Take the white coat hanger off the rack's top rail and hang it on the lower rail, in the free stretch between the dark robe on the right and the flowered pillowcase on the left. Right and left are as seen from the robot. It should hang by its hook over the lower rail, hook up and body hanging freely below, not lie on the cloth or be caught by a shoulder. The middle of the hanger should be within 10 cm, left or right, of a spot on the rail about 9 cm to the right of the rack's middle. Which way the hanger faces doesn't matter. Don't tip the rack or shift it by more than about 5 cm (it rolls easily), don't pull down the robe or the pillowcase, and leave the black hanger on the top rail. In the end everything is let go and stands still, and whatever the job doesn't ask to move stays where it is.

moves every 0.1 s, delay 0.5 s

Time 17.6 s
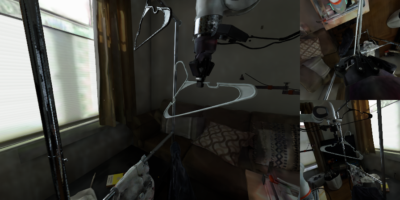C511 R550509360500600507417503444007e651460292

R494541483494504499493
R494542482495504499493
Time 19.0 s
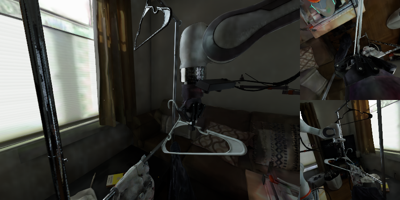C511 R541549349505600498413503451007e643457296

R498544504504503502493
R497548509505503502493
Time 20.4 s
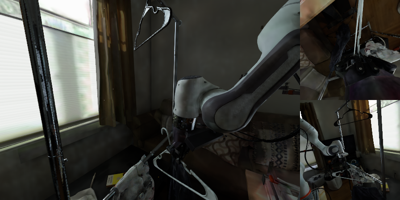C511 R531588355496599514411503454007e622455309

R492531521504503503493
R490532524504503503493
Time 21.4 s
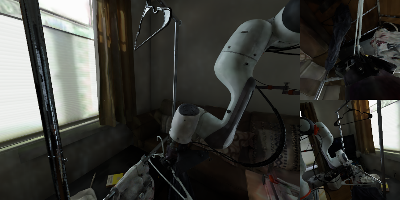C511 R524610373487594532411504455007e602463335

R494524511504502503493
R498523507504502503493
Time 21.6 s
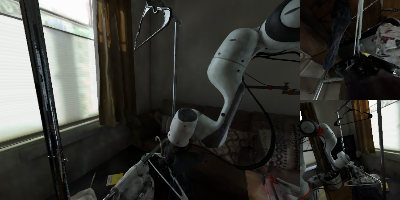C511 R521614378485592536411503455007e598466339

R500521504504502502493
R501518503504501502493
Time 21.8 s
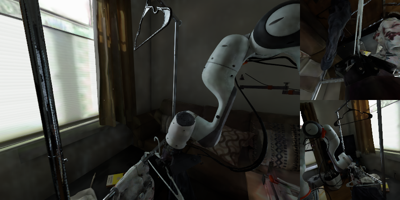C511 R518617382483591538411502455007e595469343

R502514502503501501493
R502511501503501501493
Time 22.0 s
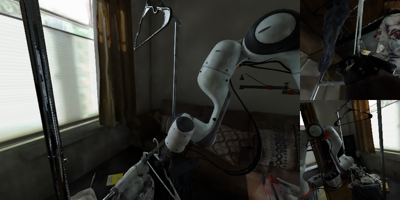C511 R516621384481590540411501455007e592472345

R503510500503502501493
R503509500503502501493
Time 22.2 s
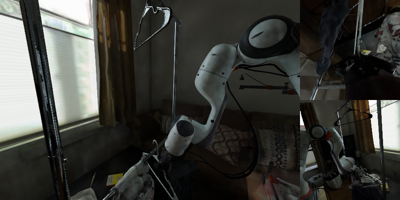C511 R516625385479589541410500456007e589475347

R503509499
R503508499
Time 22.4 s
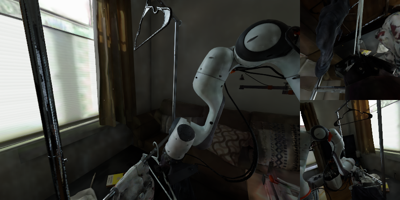C511 R516627385479588542410500455007e588476348

R502505499
R502503500
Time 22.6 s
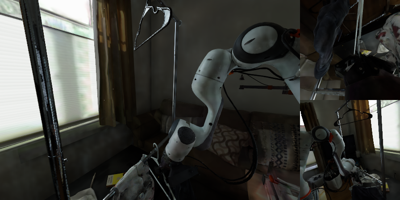C511 R516629385478588543410500455007e587478349

R502502499
R502502499
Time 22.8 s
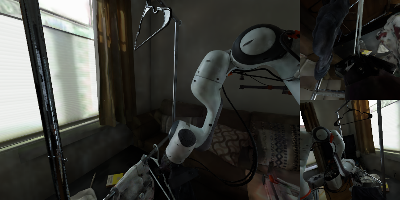C511 R516631385478587544410500456007e586478349

R502502499
R503502499
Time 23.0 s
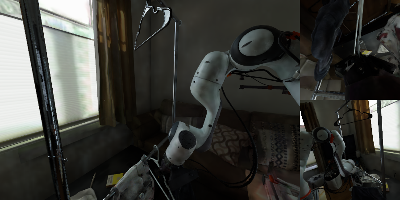C511 R516632385478587544410500456007e585479349

R502501499
R502501498
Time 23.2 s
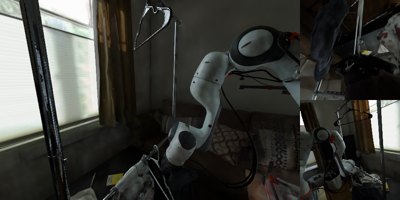C511 R516632385478587544410500456007e585479349

R503501498
R503501498
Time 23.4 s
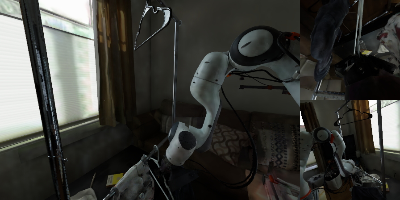C511 R516632385478587545410500456007e585479349

R503500498
R503500498
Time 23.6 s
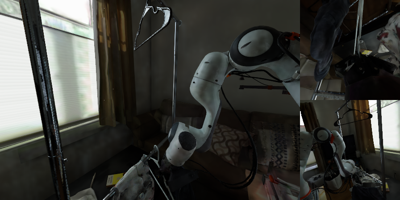C511 R516632385478586545410500457007e585479349

R503500498500500499523
R503500498500500499523
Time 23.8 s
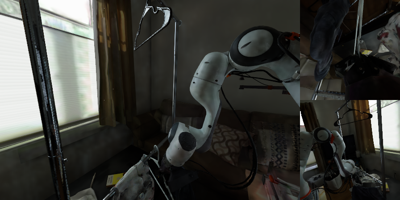C511 R516632385478586546410500457007e585479349

R503500499500500500522
R501498501500500500512
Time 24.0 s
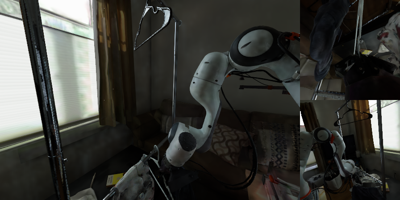C511 R516632385478586546410500457007e585479349

R499497503
R499497503
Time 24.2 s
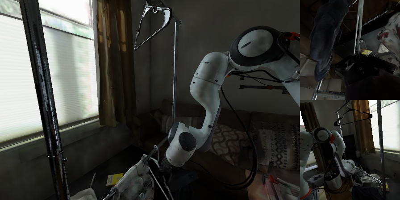C511 R516632385478586546410500457008e585480349

R499497503
R499497503
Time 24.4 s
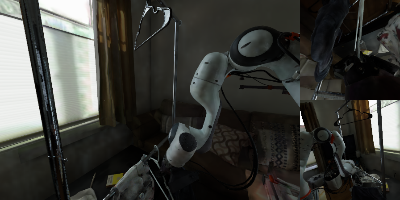C511 R517633384478587545410500457023e585480349

R499497503
R499497502
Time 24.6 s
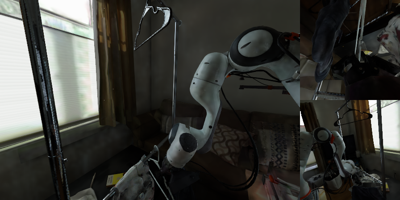C511 R517633384479587545410500457030e585480349

R499497502
R499497502
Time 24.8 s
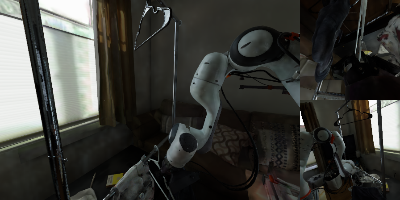C511 R517633384479587545410500457030e585480349

R502487496500500500509
R506477490500500500509
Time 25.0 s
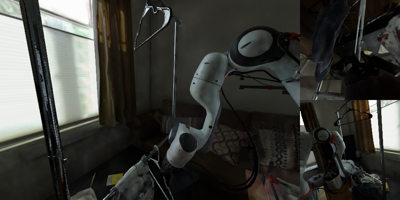C511 R517633384479587545410500457030e585480349

R513458480498500499525
R520442471496500497519
